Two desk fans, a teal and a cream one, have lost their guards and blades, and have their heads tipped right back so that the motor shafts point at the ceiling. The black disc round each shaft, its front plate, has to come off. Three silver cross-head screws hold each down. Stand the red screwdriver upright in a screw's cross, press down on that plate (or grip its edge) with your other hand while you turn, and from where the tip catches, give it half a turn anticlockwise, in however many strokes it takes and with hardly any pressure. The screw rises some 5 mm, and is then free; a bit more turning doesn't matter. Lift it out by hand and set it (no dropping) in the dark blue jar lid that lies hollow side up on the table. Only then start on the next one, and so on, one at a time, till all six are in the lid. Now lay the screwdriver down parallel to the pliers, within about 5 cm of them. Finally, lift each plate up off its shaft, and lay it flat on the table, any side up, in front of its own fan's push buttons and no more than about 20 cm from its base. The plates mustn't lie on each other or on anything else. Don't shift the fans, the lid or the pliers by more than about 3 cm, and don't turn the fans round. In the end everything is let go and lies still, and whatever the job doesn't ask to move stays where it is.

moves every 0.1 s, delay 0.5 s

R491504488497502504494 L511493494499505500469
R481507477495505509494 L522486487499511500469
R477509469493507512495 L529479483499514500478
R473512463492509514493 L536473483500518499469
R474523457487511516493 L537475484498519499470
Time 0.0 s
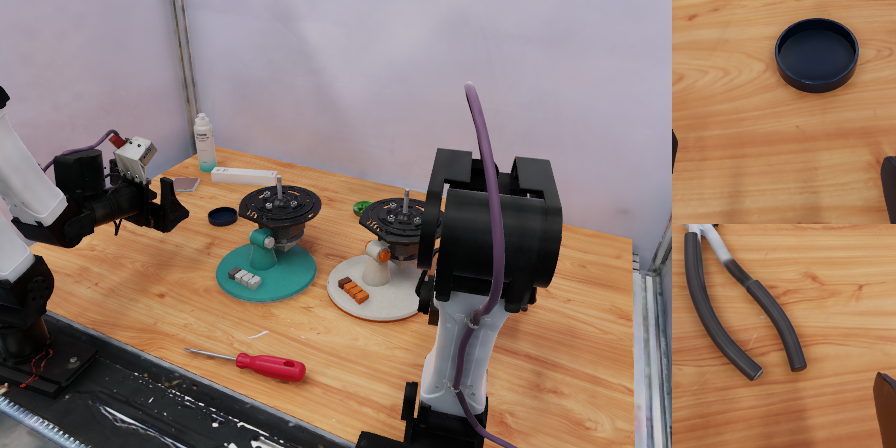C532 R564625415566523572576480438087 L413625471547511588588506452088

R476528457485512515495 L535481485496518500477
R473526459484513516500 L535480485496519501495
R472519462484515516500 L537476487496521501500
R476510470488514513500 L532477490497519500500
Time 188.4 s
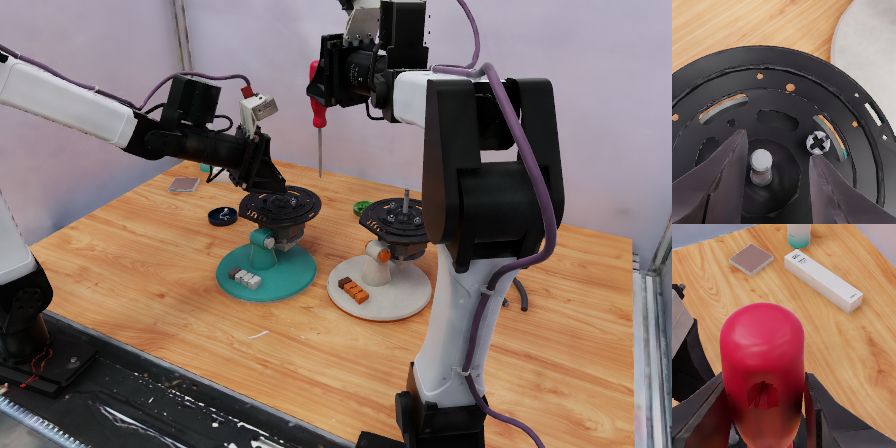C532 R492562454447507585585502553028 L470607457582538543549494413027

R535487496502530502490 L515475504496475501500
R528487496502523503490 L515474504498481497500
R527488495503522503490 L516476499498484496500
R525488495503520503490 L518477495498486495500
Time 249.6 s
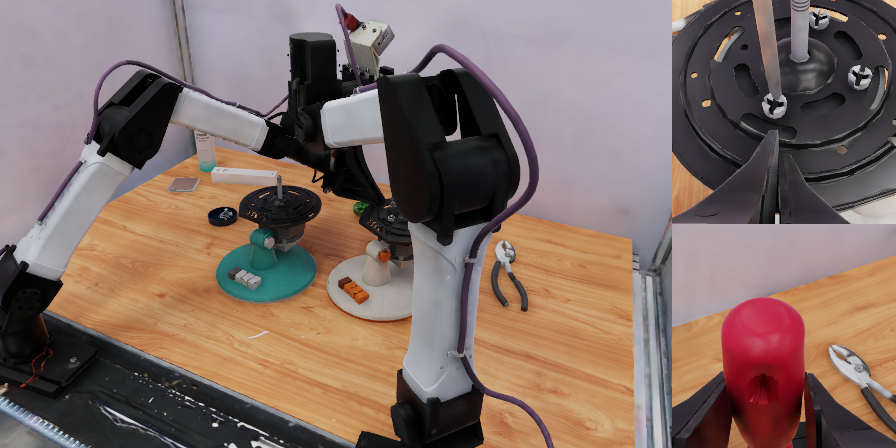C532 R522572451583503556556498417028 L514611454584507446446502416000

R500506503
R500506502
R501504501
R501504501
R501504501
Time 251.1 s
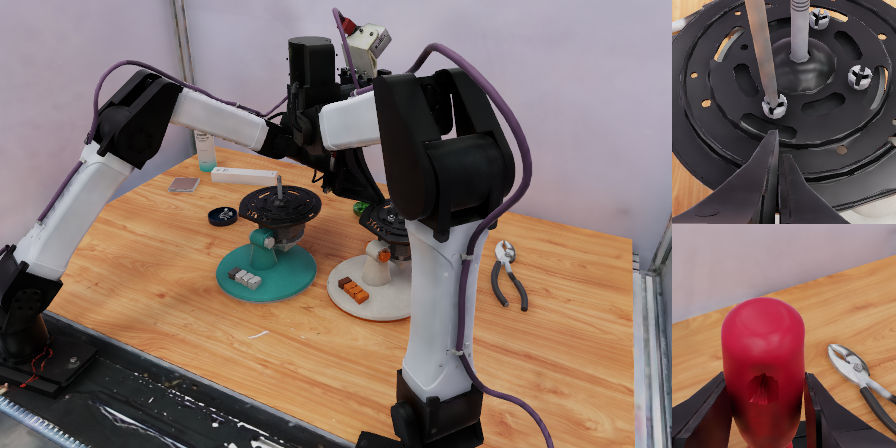C532 R522574451583503556556496417028 L514611454584507446446502416000

R500503500
R499503500
R497502500
R495501500498498500490
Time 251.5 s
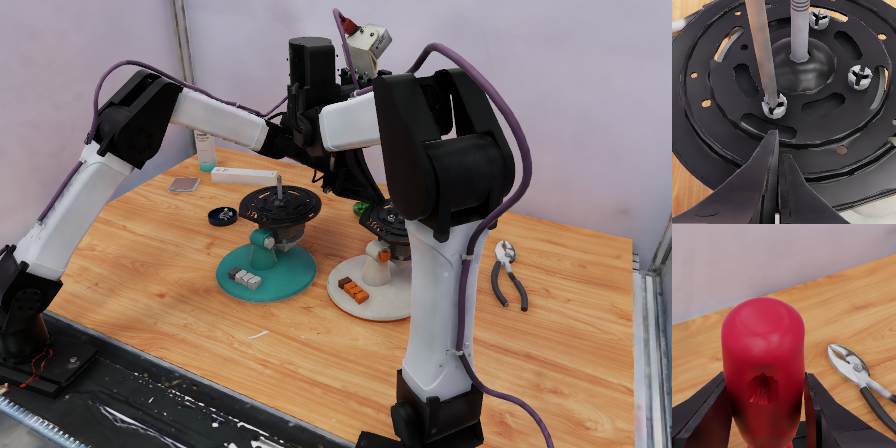C532 R522574451583503556556497417028 L514611454584507446446502416000

R496501499
R497501500
R497501500
R497501499
R499502500
R501503500498500500490
R501505501497498499490
R501507501497496499490
R499509501496490499490
R497512501494483499490
R496512502494476499490
R495513503493472499490
R495513503493470499490
R494511504493469499490
R493512503492469499490
R492513503492468499490
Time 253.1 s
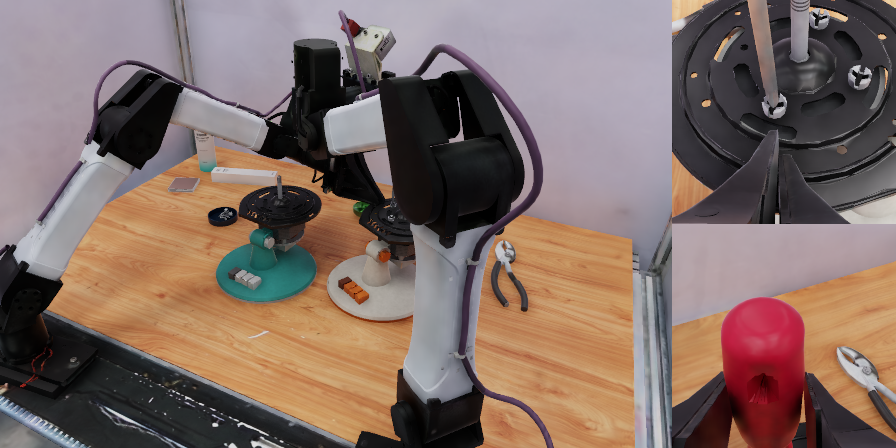C532 R523574450577503564564498423028 L514611454584507446446502416000

R491514501492468499490
R491515500492467499490
R490515499492467499490
R489515499492467499490
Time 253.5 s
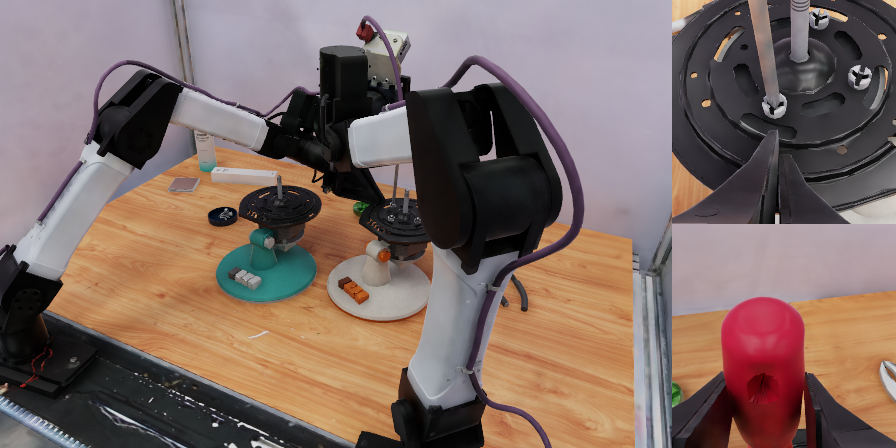C532 R523574451558504582582500442028 L514611454584507446446502416000

R488516498492467499490
R488516497493467499490
R488515495494467499490
R488515494494467499490
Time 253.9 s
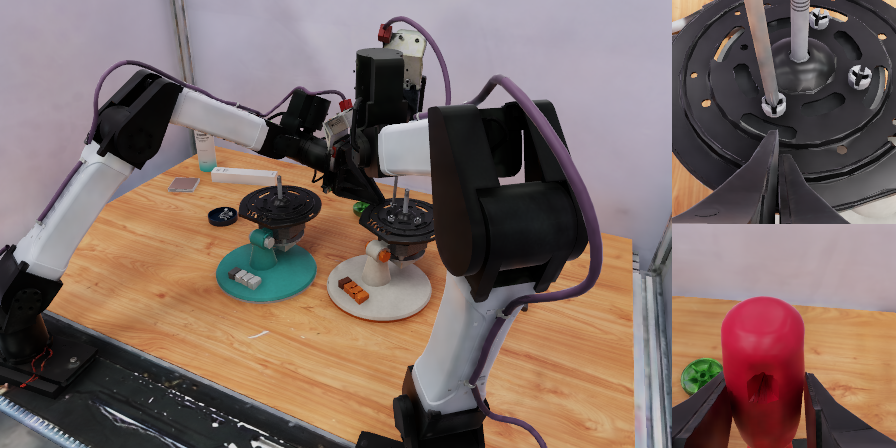C532 R524574451532505595595502468028 L514611454584507446446502416000

R488514494494468499490
R488513494495468499490
R488512495495467499490
R489511495495467499490
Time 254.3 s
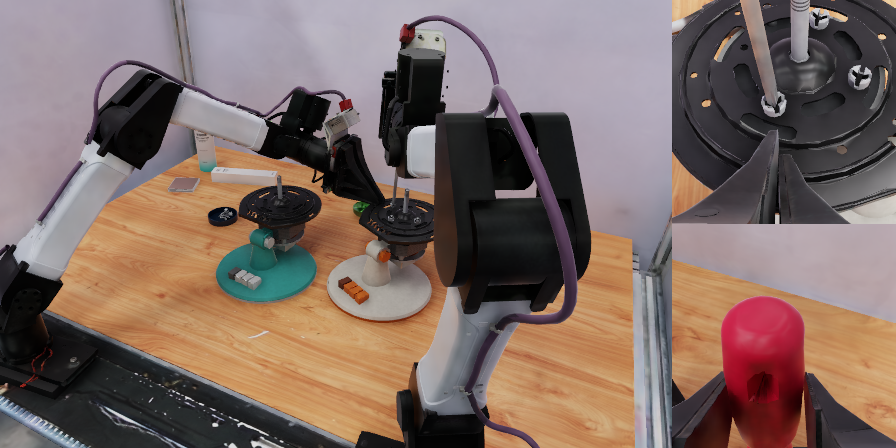C532 R524574452504505600600503496028 L514611454584507446446502416000

R489510495496467499490
R489509494496467499490
R490507494497467499490
R490506493498467499490
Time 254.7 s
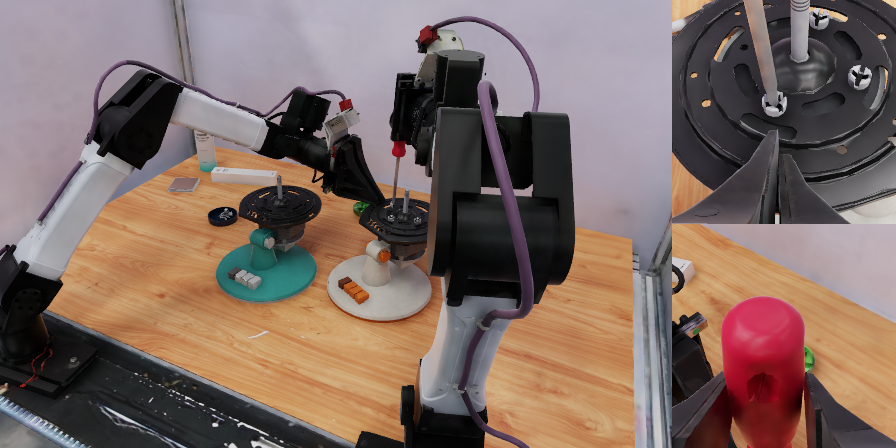C532 R524574451477504597597504523028 L514611454584507446446502416000

R491503492499467499490
R491500492501468498490
R492499492502472498490
R493497492502476498490
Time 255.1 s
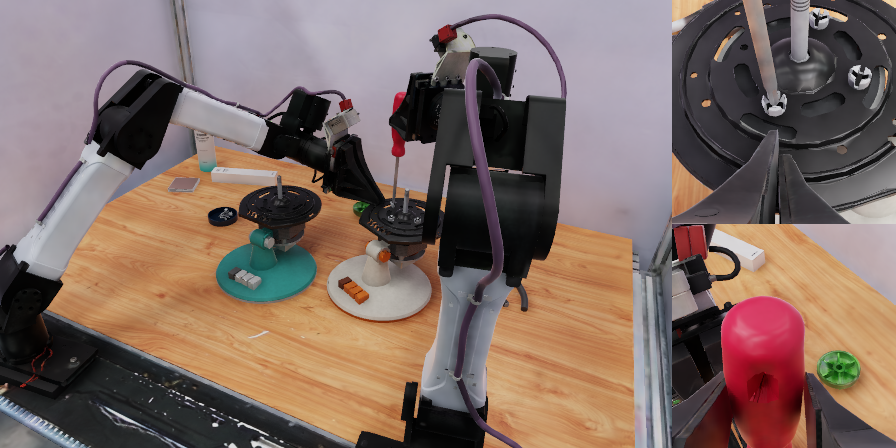C532 R524574452450503587587505549028 L514611454584507446446502416000

R494494493503488498490
R495490495504497497490
R497485495506505497490
R498480496507509497490
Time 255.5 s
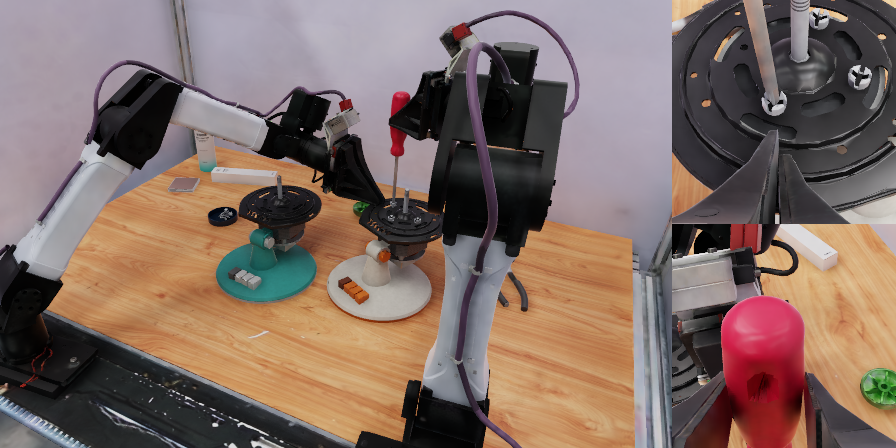C532 R523574452428503570570505572028 L514611454584507446446502416000

R499477496507509497490
R499473497507508497490
R499470498506506497490
R499469497505506498490
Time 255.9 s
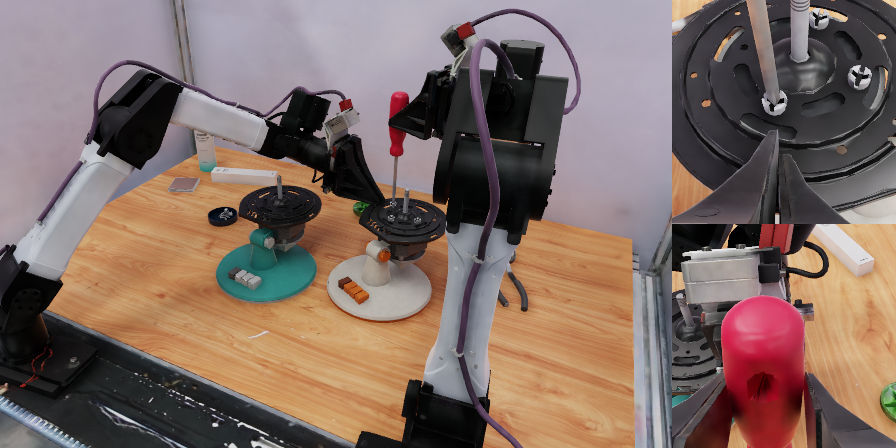C532 R523574452423503564564504577028 L514611454584507446446502416000

R498466497503506498490
R498462497502505498490
R497451498502504498490
R497440498504503498490
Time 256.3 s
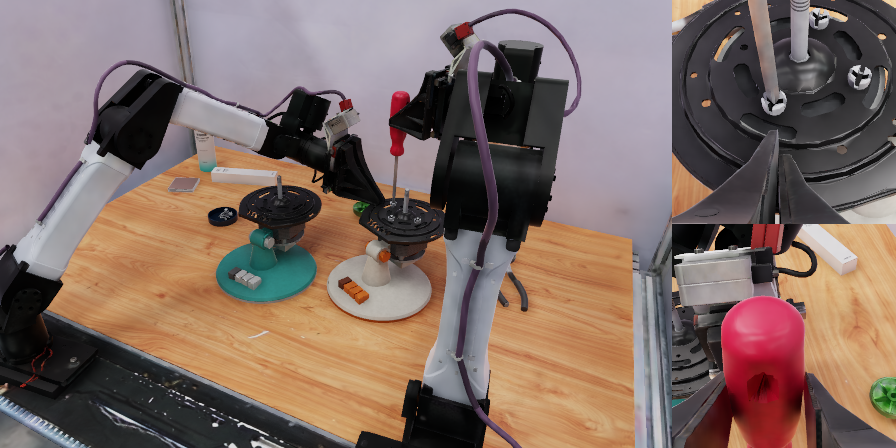C532 R523573451428503569569503572028 L514611454584507446446502416000

R497445497506502497490
R496457495507502497490
R495470494506501497490
R496474495506501497490
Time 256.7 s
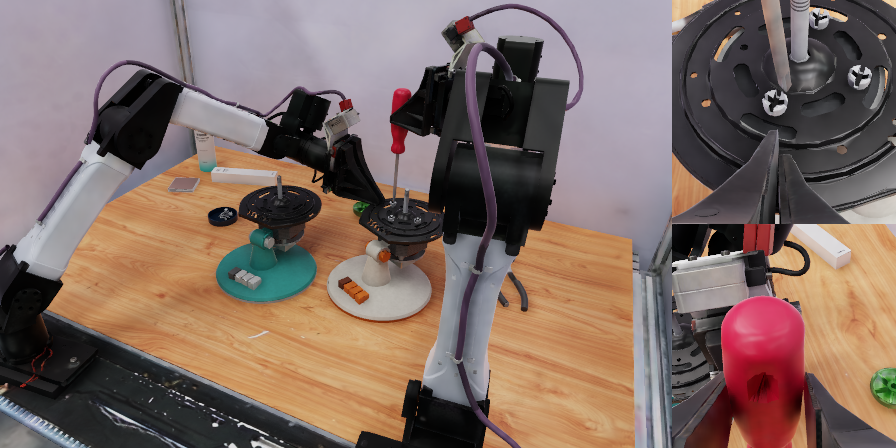C532 R523571451430505572572509569028 L514611454584507446446502416000

R496472495507501497490
R496471495508501496490
R496471495508501496490
R497476496508501497490
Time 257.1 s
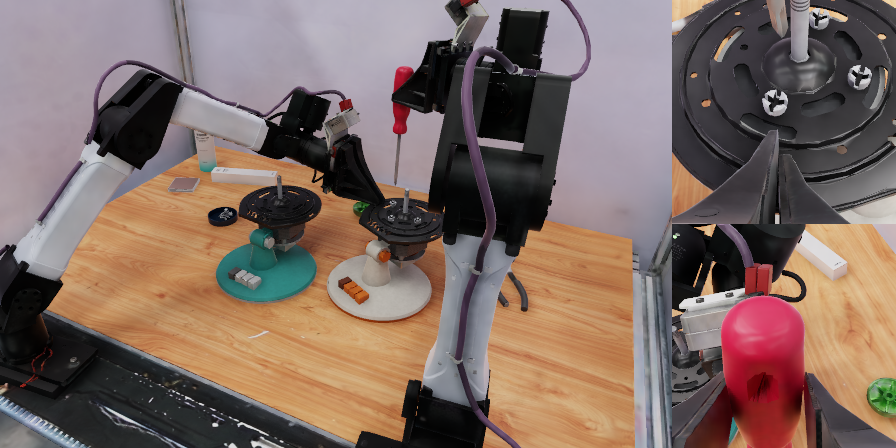C532 R524564452431506572572509568028 L514611454584507446446502416000

R499486498505500498490
R501499501
R502505505
R502506505
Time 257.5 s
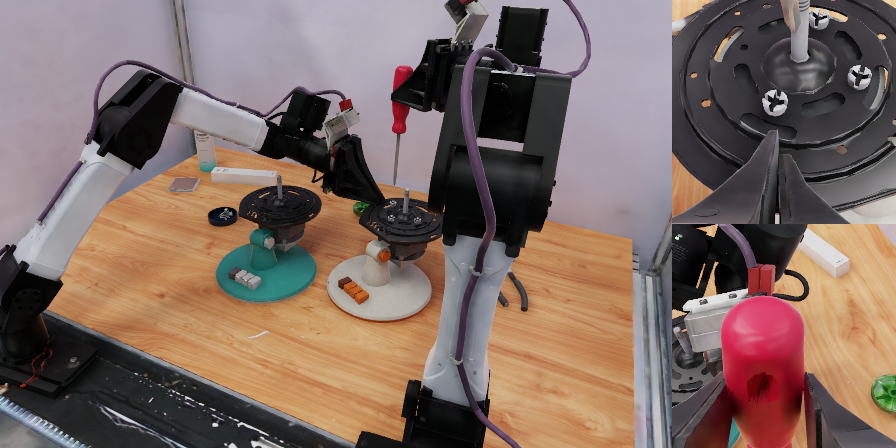C532 R523561451432505573573508568028 L514611454584507446446502416000

R502506505
R502506504
R502505504
R502504503
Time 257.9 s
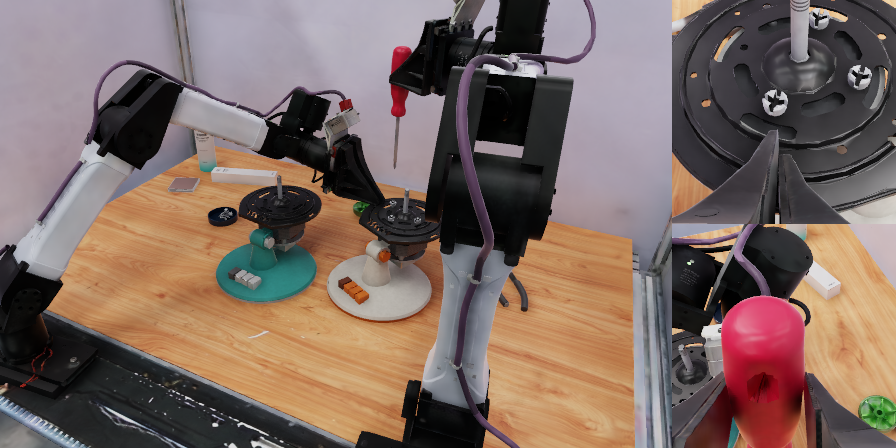C532 R522556450432503573573503568028 L514611454584507446446502416000

R501501501
hold
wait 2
R502499495500506500490 L500486500499499502500
R503499491500513500490 L500471500498499503500
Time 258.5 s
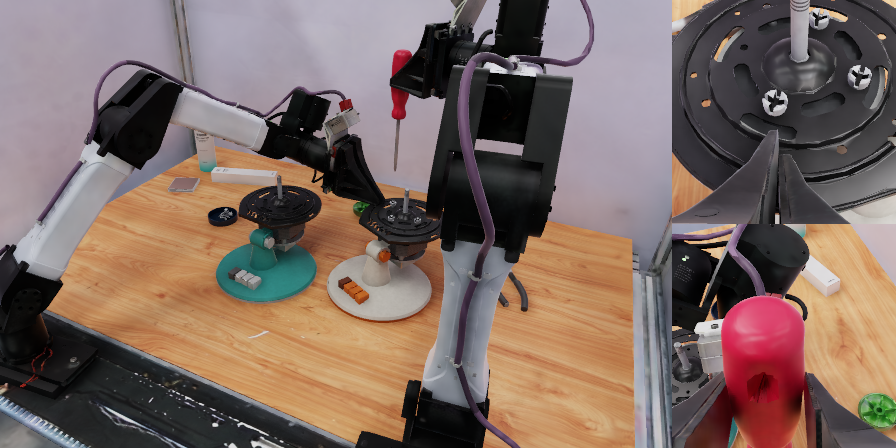C532 R522558451432503573573504568028 L514611454584507446446502416000

R503500489500515500490 L500465501498499503500
R502499482500518500490 L501458502
R502497481501521500490 L503451503503499497500
R504501480500524500490 L508454507507493499514
R506503481499527501490 L511459510510488502509
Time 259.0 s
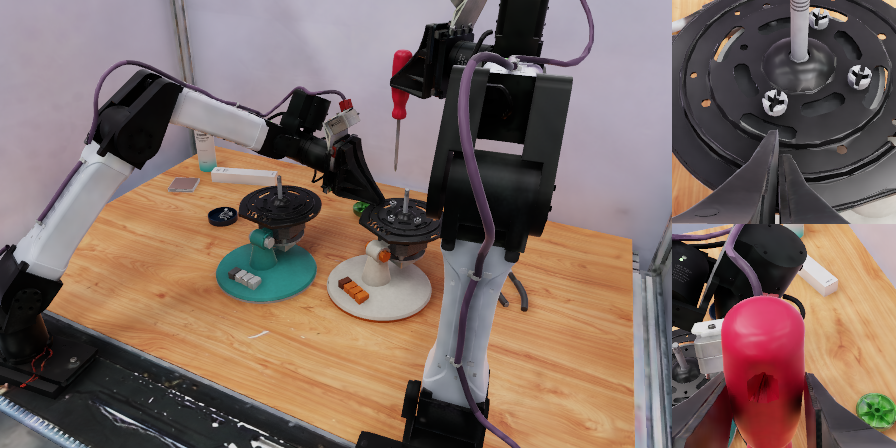C532 R523558451434504575575503566028 L514611454584508446446499416000

R509505482498528501490 L514462512512483506516
R511509483497529502490 L516460514515480507506
R513512483496529502490 L516456516516479507514
R515514483495530503490 L514454517517477507509
